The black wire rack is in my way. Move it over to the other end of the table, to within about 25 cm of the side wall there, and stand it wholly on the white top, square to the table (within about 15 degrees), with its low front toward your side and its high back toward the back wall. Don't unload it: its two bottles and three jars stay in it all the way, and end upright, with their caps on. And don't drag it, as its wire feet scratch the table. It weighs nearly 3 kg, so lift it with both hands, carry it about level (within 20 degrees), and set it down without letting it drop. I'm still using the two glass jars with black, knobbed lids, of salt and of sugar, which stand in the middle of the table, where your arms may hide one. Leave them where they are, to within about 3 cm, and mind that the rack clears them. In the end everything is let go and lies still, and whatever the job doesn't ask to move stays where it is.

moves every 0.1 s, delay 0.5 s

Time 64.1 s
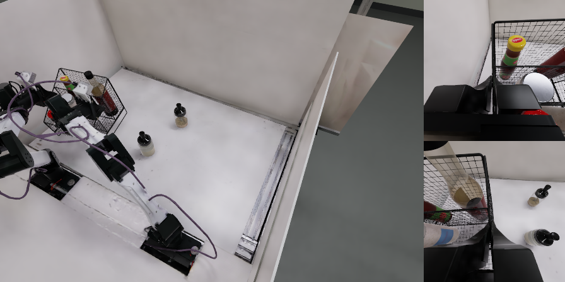C553 R385684433536527589593498463004 L324682454532517593595499468003

R499545492489494495496 L506568495479503487498
R499555490485493493496 L508573492475502485498
R499553490486493493496 L508573492475503484498
R499550490486492493496 L508571492475502484498
R500559487482491491496 L510579487471501481498
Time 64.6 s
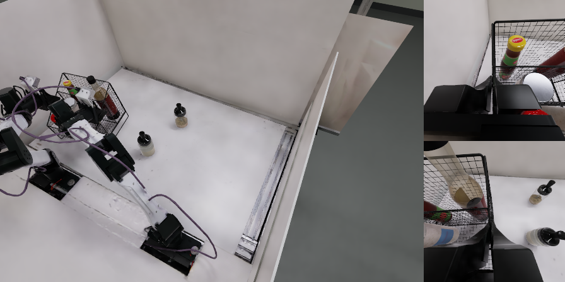C553 R385689433536527589593498463004 L324688454533519593594497467003

R501556487483492491496 L510577487471501480498
R501554487483492491496 L511576487471501479498
R501553487483492491496 L511575487471501479498
R501552487483492491496 L511575487471501479498
R501552487483492491496 L511574487472501479498
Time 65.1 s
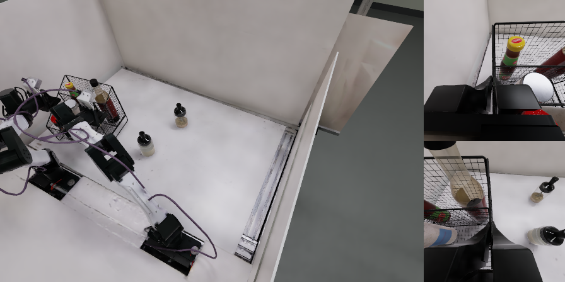C553 R384693433536528589593497463004 L324690454533520592594500467003

R501551487483492491496 L511573487472501479498
R501550487484492490496 L511572487472501479498
R501550487484492491496 L511571487472501480498
R502562484480491488496 L513578482467500479498
R503562484479491488496 L513577482467500480498
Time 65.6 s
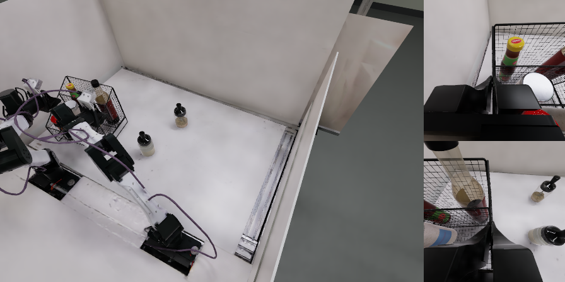C553 R384694433536528589593497463004 L323691454532521592594500467003

R503561484479491487496 L511577481466500480498
R503561484478491487496 L510577481466499480498
R503561484478491486496 L510577481466499480498
R503561484478491486496 L512577481466499480498
R503561484478491486496 L511577481466499480498
